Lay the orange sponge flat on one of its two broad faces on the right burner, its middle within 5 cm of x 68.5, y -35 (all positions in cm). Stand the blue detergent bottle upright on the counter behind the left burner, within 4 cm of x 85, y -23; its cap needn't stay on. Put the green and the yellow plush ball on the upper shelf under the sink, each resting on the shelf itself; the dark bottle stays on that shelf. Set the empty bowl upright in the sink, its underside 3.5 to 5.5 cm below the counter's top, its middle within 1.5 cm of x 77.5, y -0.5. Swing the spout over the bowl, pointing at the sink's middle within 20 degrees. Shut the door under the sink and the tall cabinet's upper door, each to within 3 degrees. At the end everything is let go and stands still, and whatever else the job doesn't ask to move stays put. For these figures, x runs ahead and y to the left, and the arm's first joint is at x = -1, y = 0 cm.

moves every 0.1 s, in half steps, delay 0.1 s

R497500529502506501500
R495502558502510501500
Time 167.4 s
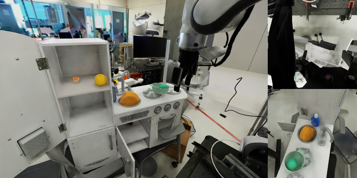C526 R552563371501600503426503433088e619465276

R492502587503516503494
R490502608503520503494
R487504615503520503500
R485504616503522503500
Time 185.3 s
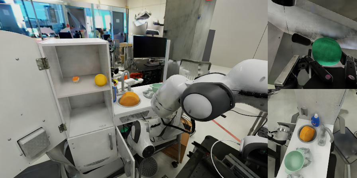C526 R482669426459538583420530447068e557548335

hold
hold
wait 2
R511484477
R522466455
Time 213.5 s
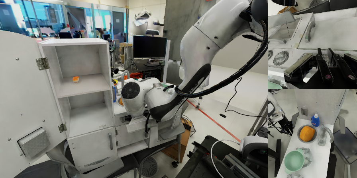C526 R508624398511584553404523483024e584493330

R544394476485450479528
R537402476485450479521
R529412481485450479522
R523420485483450478513
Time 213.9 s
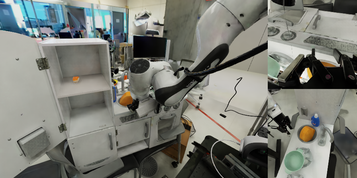C526 R509605400504588548416528455054e593483324

R516430493483450478518
R508438501483450478510e523476475
R497448514484450481513e516490493
R489456522484450481506
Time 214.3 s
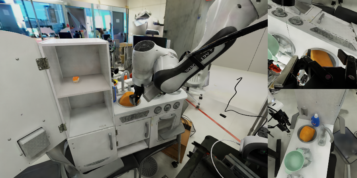C526 R509594404500591542433531432072e598480322

R482468529482450480507
R477480536481452478500
R466494543479452477500
R458504548478452479500
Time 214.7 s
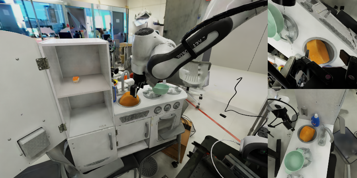C526 R506586412498593537456532416079e598483325

R453510548478454481500
R457514543479460483500
R461516534480468486500
R469516514483480489500
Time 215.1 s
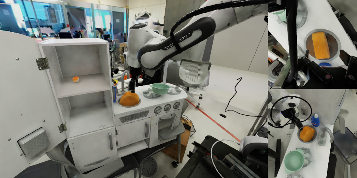C526 R501584421497595531476530408079e597490333

R471514504485482490500
R475512499487484489500
R477508498487486489500
R480508496487488489500
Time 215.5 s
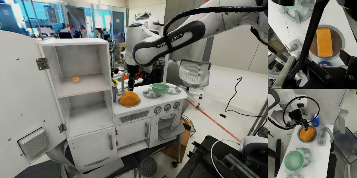C526 R498585426497596527488526404079e594496338

R481510493488490491500
R483510493488490491500
R484512492488490491500
R487510490488492491500
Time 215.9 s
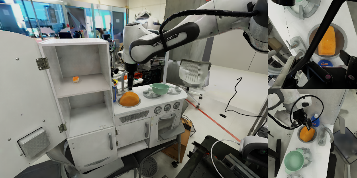C526 R496584429498597525495525403079e591500340

R489510485490496492500
R491512479491498495500
R494512476491500495500
R497512475491500495500
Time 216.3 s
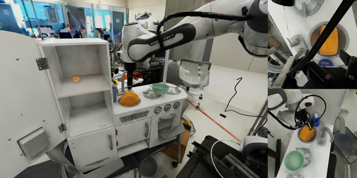C526 R495584430498597524497524403079e590502341

R498510473492502493500
R498510473494502493500
R494508476495502496500
R496506483
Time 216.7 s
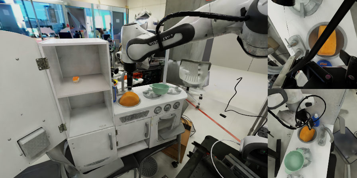C526 R494585428500598522498521402079e589503341

R500504494
R504502500
R504500501
hold
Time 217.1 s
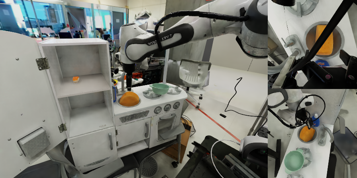C526 R494586427501598521498521402079e588503341

hold
hold
hold
hold
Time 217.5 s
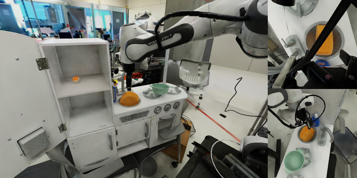C526 R494586427501598521497521402079e588503341

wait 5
R506528500503494499500
R511552500503490499500
R511556500504490500500
R509564504504490500500
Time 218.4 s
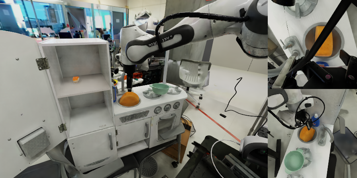C526 R495590426501598520498520402079e589504342

R507560505504492500500
R504552506506492500500
R502546507506494500500
R500538506506494500500
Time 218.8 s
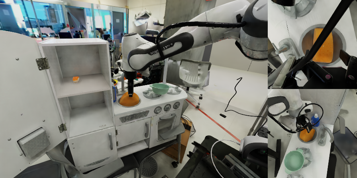C526 R496597426500598520500520402079e590505343

R500532506506496500500
R500526506506496500500
R500524506506498500500
R500524506
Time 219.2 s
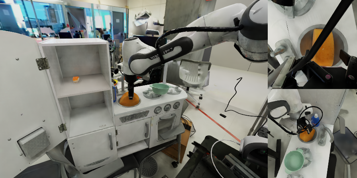C526 R496601426500598520501520402079e590507344

R500526506
R500522506
R498516506
R498510506
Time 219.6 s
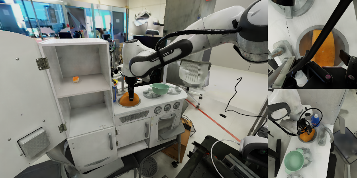C526 R496604426500598520501520402079e590507344

R498506506
R498506506
R498506506506498500460
R499506504504498500460
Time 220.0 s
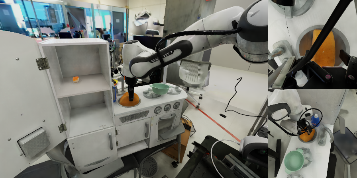C526 R496604427499598521501521402077e590508345

R499504502503498499460
R500500500503500499460
R500498500501500498460
R500498500500500500460
